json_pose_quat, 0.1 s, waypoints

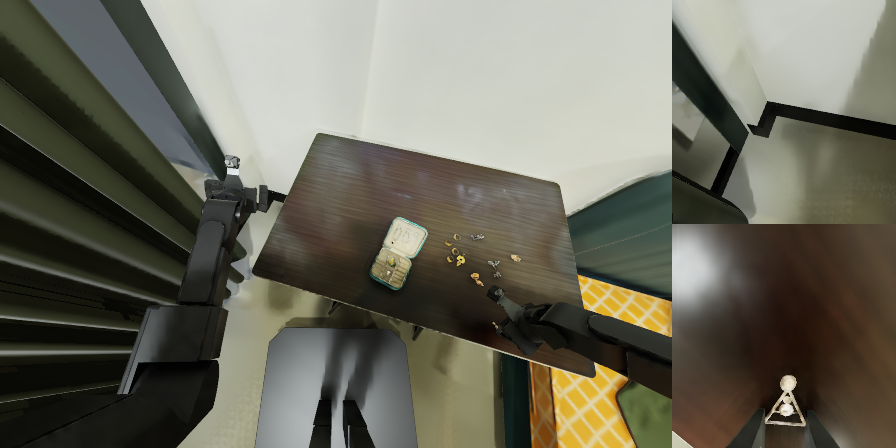R 264 -407 12, 0 1 -100, 59 -81 -1, 17. L 605 280 132, 83 11 -55, 2 -99 -17, 99. Base. Camera 215 27 643, 48 -1 -88, 1 -100 2
{"right": {"position": [0.264, -0.407, 0.012], "rotation": [0.005, -0.950, -0.311, -0.003], "gripper": 0.017}, "left": {"position": [0.605, 0.280, 0.132], "rotation": [0.079, -0.879, 0.031, -0.468], "gripper": 0.099}, "base": [0.000, 0.000, 0.000]}

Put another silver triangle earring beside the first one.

{"right": {"position": [0.266, -0.409, 0.014], "rotation": [0.002, -0.952, -0.306, -0.004], "gripper": 0.015}, "left": {"rotation": [0.079, -0.879, 0.032, -0.469]}, "base": [0.000, 0.000, 0.001]}
